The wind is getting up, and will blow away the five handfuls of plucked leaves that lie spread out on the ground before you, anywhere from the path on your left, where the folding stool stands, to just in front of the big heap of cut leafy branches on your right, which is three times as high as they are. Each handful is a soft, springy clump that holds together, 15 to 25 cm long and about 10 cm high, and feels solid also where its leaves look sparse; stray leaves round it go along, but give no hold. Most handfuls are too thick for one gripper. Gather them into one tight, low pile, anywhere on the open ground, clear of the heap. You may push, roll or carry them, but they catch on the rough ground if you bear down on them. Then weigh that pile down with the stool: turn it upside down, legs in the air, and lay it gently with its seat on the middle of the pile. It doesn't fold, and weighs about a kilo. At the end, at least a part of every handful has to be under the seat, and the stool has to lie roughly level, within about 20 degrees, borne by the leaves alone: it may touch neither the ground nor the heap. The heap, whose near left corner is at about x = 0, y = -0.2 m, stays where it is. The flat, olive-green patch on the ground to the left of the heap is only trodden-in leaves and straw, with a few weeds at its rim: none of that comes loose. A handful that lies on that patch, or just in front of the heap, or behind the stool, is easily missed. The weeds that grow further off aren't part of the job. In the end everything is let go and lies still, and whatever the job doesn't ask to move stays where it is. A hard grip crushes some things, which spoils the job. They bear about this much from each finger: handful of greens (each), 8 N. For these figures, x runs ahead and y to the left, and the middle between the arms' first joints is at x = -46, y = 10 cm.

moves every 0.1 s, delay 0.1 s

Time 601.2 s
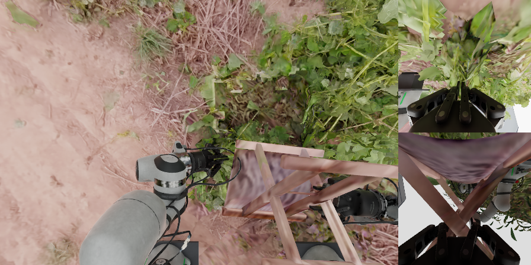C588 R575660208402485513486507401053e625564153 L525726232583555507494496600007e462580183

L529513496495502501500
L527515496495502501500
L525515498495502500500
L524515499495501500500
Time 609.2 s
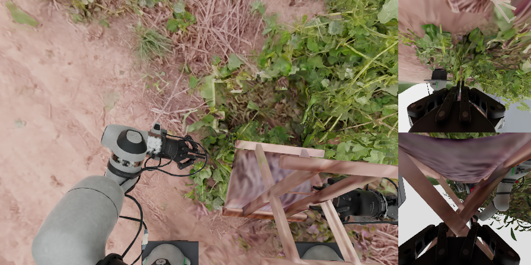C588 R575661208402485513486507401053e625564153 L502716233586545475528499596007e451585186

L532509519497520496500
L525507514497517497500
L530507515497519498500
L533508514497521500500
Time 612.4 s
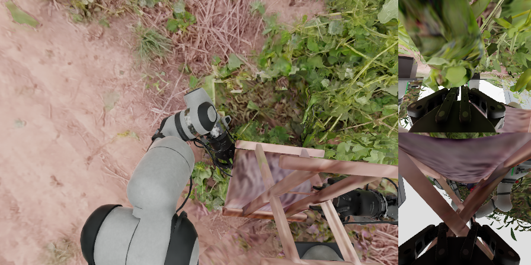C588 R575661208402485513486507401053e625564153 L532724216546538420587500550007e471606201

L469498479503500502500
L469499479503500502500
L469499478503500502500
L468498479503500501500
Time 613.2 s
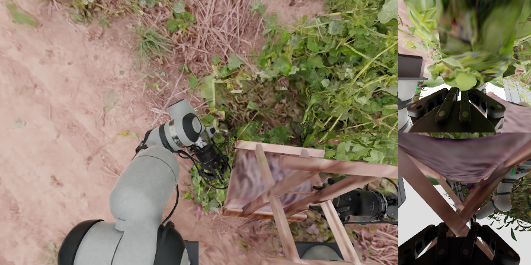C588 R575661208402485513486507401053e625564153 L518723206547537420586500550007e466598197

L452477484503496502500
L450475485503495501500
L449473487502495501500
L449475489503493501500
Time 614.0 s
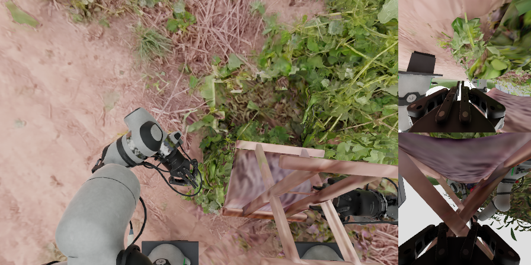C588 R575661208402485513486506401053e625564153 L491715204555542428579501561007e456586188

L462486496502494501500
L470487496502495501500
L475487495502496500500
L479488494501497501500
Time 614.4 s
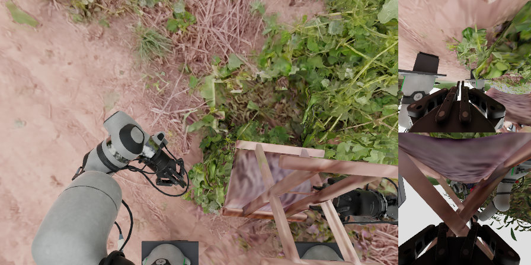C588 R575661208402485513486506401053e625564153 L481713205559545433575501566007e452584186

L481488494501497501500
L483489494
L485489494501498500500
L486489493
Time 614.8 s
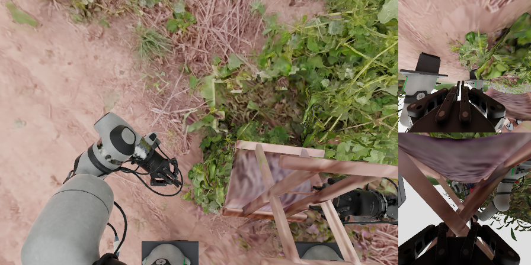C588 R575661208402485513486506401053e625564153 L477713206561546435573501569007e451583184

L486489493501498500500
L486489493
L488489494
L491489493
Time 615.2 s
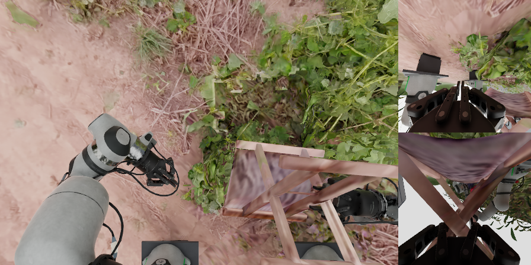C588 R575661208402485513486506401053e625564153 L474712206562547437571501570007e450583184

L494489493
L495490493
L495490493
L495490493
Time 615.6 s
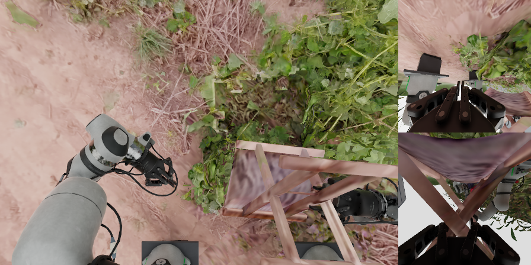C588 R575661208402485513486506401053e625564153 L473712206562547437571501570007e449583183

L496491494
L498494495
L499497496
L500499498
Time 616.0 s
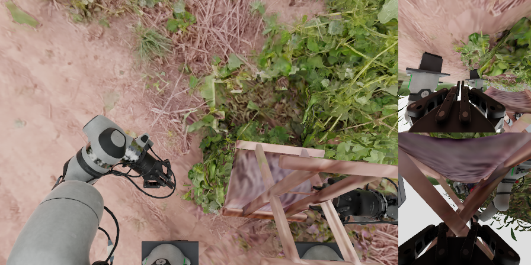C588 R575661208402485513486506401053e625564153 L472710205562547437571500570007e449581182

hold
L500503501
L500503501
L500503502
L500503502
L500503502
L500503502
L500503502
L500503502
R496514498499498500490 L500503502
R492529498499497500490 L500503502
R492529498499497500490 L500503502
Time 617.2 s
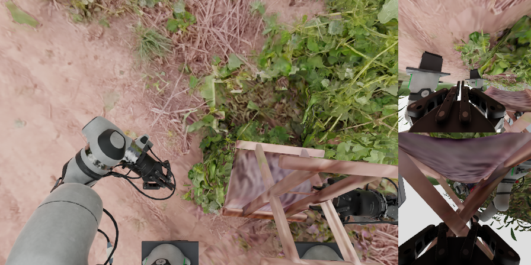C588 R575661208402485513486506401053e625565154 L472709204562546437571500570007e449580181

R489540498500495500490 L500503502
R488547499500494501490 L500502502
R490542501501494501490 L500502502
R490545501501494501490
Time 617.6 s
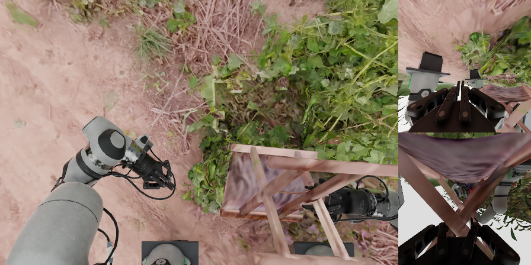C588 R573669207402486511488504401053e626568161 L472709204562546437571500570007e449581181

R490547501502494501490
R492548500502495501490
R493546500502496501490
R495536499502497502490
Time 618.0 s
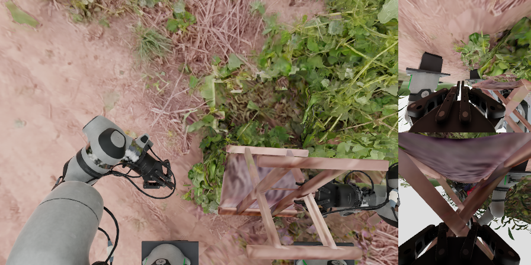C588 R571681207401487508492503400053e628575173 L472710205562546437571500570007e449581182

R496529498502498502490
R496524498502498502490
R495520498503498502490
R495519497503498502490
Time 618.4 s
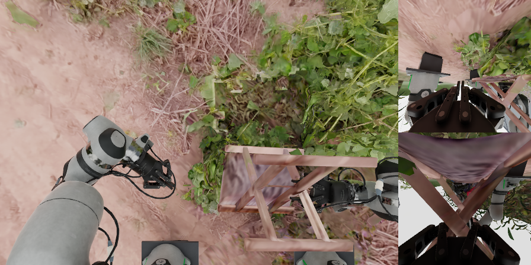C588 R571688208401487507492503400053e630581181 L472710205562546437571500570007e449581182

R494518497503498502490
R494518496502498502490
R494516495502498502490
R494516495502498502490
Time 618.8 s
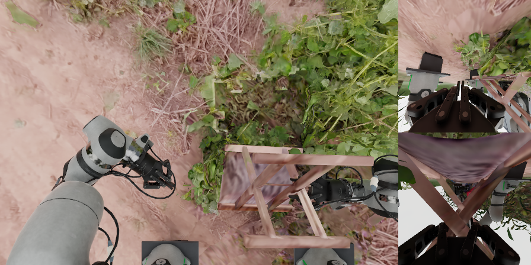C588 R571692208401487507492503400053e631584184 L472710205562546437571500570007e449581182

R494516495502498502490
R493518494
R493517493
R493516493
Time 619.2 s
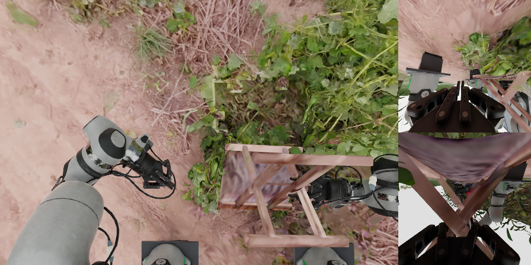C588 R571692209401487507492505400053e631585185 L472710205562546437571500570007e449581182

R493516493
R493516493
R493516493
R493515493
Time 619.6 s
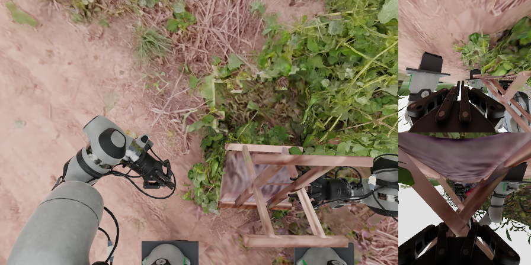C588 R571693209401487507492506400053e631585185 L472710205562546437571500570007e449581182

R494515494498498501490
R495514493497498501490
R495514493497498501490
R495514493497498500490
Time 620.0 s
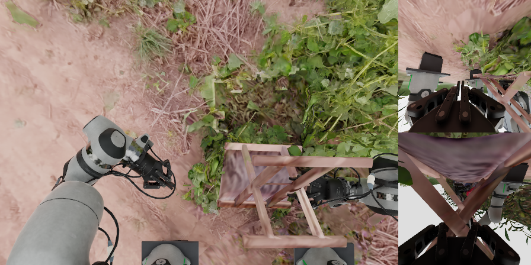C588 R571693209401485507492508401053e632586186 L472710205562546437571500570007e449581182

R496514493497498500490
R496514493497498500490
R496514493497498500490
R496514493497498500490
R496514493497498500490
R496514493497498500490
R496514493496498500490
R496514493496498499490
R496514493496498499490
R497514493496498499490
R497511495496498499537
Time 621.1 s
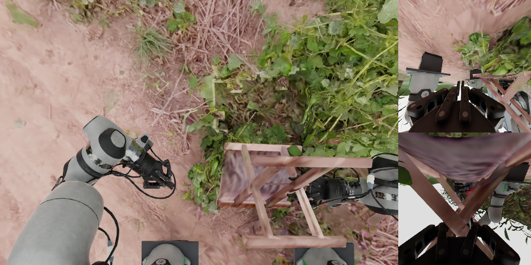C588 R571693209401485507492508401053e632587187 L472710205562546437571500570007e449581182

R498507497496498499537
R498507497496498499537
R499507498497498499529
R502507498498499498517
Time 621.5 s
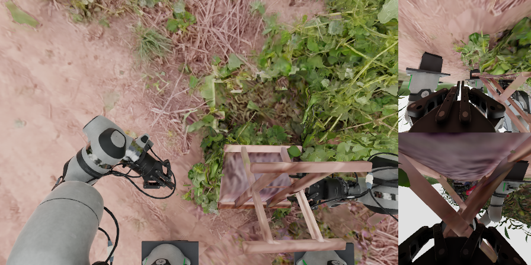C588 R569693208402484506493506400079e632587187 L472710205562546437571500570007e449581182

R504507499499499498505
R516508499
R528508498
R540508497
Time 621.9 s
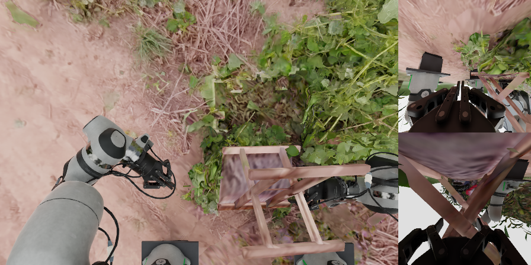C588 R570693209402483505494506400090e632588187 L472710205562546437571500570007e449581182

R549508495
R553507493
R549506492
R543504493
